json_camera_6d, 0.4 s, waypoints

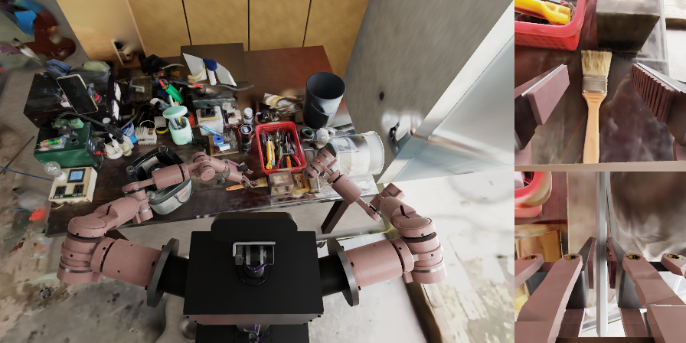R 280 12 1432, 24 4 97, 96 -16 -24, 10. L -20 32 1395, 60 25 76, 28 83 -49, 61. Camera 1294, 2 -51 -86
{"right": {"position": [0.280, 0.012, 1.432], "rotation": [-0.144, -0.987, 0.076, 0.959, -0.158, -0.236], "gripper": 0.010}, "left": {"position": [-0.020, 0.032, 1.395], "rotation": [0.748, -0.505, -0.431, 0.277, 0.828, -0.488], "gripper": 0.061}}

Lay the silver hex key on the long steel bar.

{"right": {"position": [0.280, 0.015, 1.434], "rotation": [-0.144, -0.986, 0.080, 0.958, -0.160, -0.237], "gripper": 0.000}, "left": {"position": [-0.019, 0.036, 1.395], "rotation": [0.742, -0.506, -0.439, 0.278, 0.829, -0.486], "gripper": 0.062}}
